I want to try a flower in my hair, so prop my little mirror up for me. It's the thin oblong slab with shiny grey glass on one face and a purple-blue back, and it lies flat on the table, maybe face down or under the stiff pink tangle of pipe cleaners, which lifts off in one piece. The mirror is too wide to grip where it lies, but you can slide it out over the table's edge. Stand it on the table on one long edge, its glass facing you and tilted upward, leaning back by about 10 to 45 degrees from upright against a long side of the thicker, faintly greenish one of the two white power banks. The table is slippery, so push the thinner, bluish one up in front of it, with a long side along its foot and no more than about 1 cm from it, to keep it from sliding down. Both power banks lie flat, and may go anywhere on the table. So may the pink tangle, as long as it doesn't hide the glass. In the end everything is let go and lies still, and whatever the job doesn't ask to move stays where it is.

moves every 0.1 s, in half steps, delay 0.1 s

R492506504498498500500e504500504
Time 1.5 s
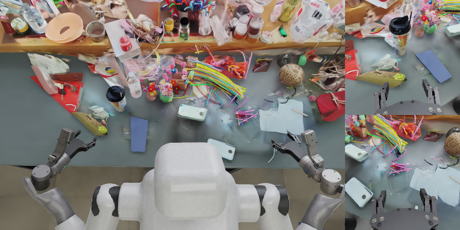C571 R619759314471558576593501536072e597721196 L409761319536557574591498458073e429734205

R473518514494490498500e517502511
R445536525490478497500e535502524
R420552533486470495500e550502537
R404566530481462491500e561500546
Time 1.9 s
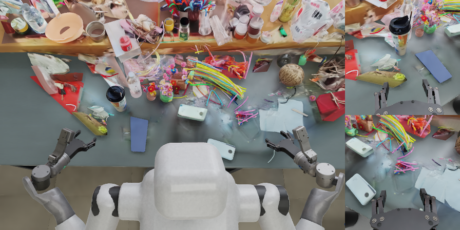C571 R612764317464563569589501545072e602721199 L409761319536557574591498458073e429734205

R395574518479456485500e567496556
R398580504477454479500e572488564
R409584485474452475500e572482568
R428582468476450471500e568476572
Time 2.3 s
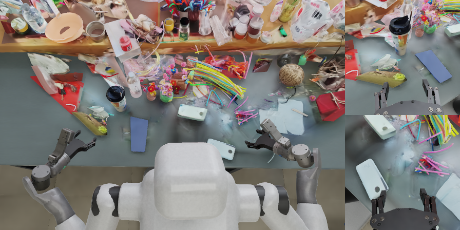C571 R590783318456580540568501573072e617718212 L409761319536557574591498458073e429734205

R453578457478454467500e560470569
R477572449480458467500e552466565
R495560448482462469500e543466558
R509546453486470473500e535468548
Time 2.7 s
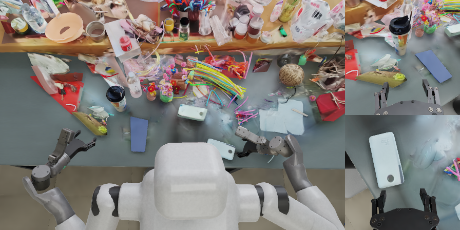C571 R585798308469594515543500590072e628713224 L409761319536557574591498458073e429734205

R514532465491478479500e524474535
R511518477493486486500e513484521
R504506494498494496500e505494510
hold
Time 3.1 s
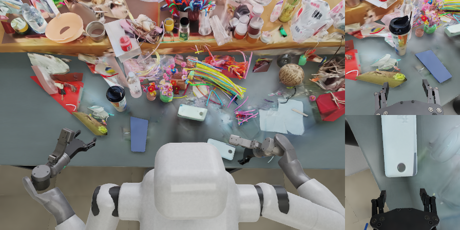C571 R587803303478597508533500594072e632709230 L409761319536557574591498458073e429734205

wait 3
L502502504e500502502
L507510518500496496500e500506506
L516522537502492494500e501512514
L527534552501490490500e501518520
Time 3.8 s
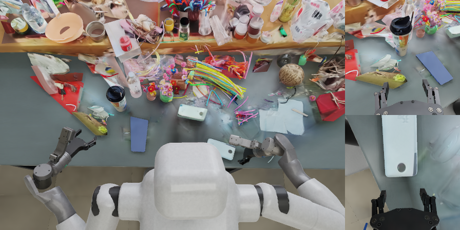C571 R587803303477597508532500595072e632709230 L410764323534556575592497461073e429736207

L538544562497488488500e502524528
L550552569495486488500e504528534
L564558572493486488500e504530538
L576564572491488490500e504530542
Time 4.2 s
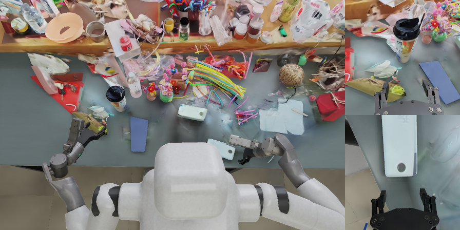C571 R587803303477597508532500595072e632709230 L418774337529556577595489472073e429741213

L586566567490490495500e505530546
L598566558486494497500e505528548
L603564548484498501500e505528550
L602558538484500505500e505524550
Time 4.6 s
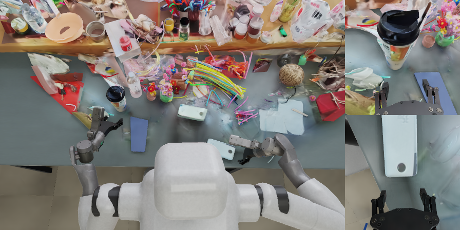C571 R587803303477597508532500595072e632709230 L435788349524564573597486480073e430746222

L600552526485502509500e505522546
L593544517487504513500e505518544
L583534511489506515500e504514540
L570526506491506515500e504512538
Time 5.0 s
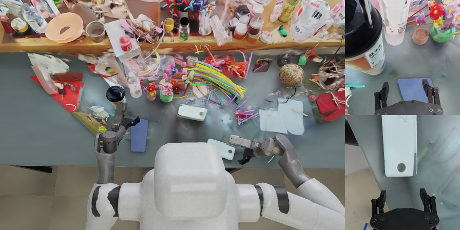C571 R587803303477597508532500595072e632709230 L453798353518573566598493480073e431750231

L556518503493506512500e502510530
L540512500495506510500e501506522
L524506501498504506500e501504514
L510504501e500502504
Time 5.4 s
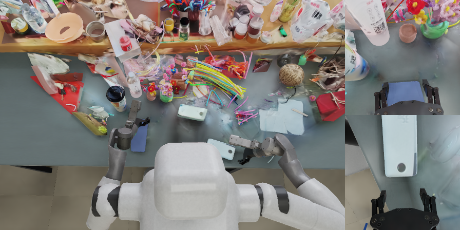C571 R587803303477597508532500595072e632709230 L461801353515576563597499477073e431752235

L502502500
hold
hold
hold
R498512500500500500460 L497506510500500502490
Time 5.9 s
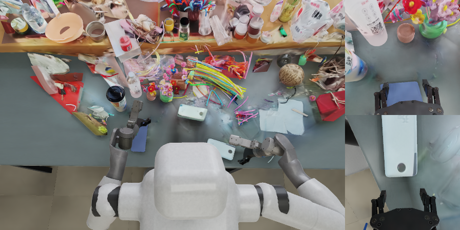C571 R587803303477597508532500595072e632709230 L462801353515577563597500477073e432752236

R494522500500500500460 L495512520500500502490
R494522500500500500472 L497512522500500500493
R492520502500500500491 L497514520500500500486
R490520505 L497516520500500500487
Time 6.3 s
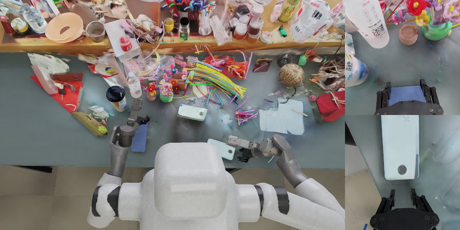C571 R586807303478597507532500595032e631711231 L461803357514577563597501477058e432752239

R488518505 L497520522500500500492
R492512504 L499514516
R486506507 L498514502
R479504509 L500518496
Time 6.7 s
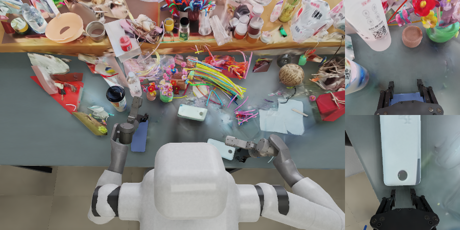C571 R584810304478597508532500595032e630715232 L460806360514576563597501477050e431753242

R471502510 L499524490e488494497
R478500507 L500518492e486494497
R476498507 L495512486
R472498508 L497506480500502500500
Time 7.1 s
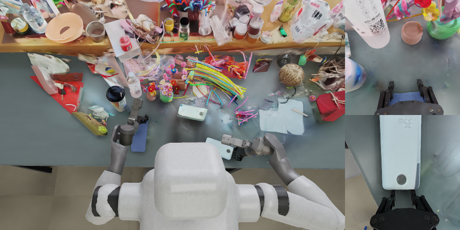C571 R580810306478597508533500595032e628717234 L460809359514577563597501477050e430752241

R467498510 L497504476500504500500
R473498510 L499502480
R473498510 L501500478500508498500
R471498510 L502500474500514498500
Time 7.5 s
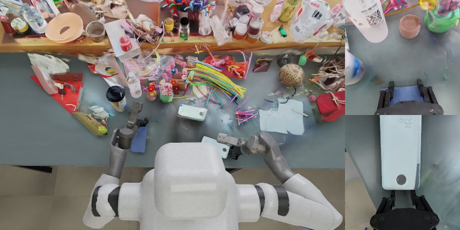C571 R575811308478597508533500595032e627721236 L461810354517576562596500473050e427750238

R467496510 L500500472500516502500
R472496508 L502502474498512502500
R472498508 L502502474498512500500
R471498510 L502500472500516498500
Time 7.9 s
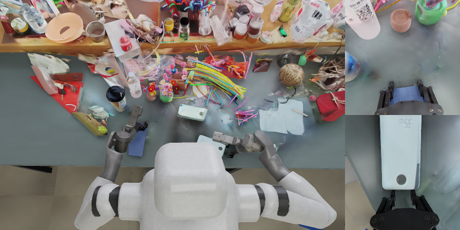C571 R570810309478597508533500595032e625724239 L461810350522577560594501465050e422747235

R469498510 L500502470500516500500
R475498510 L498502474500512502500
R474498508 L500500474500514500500
R473500510 L500500470498516500500
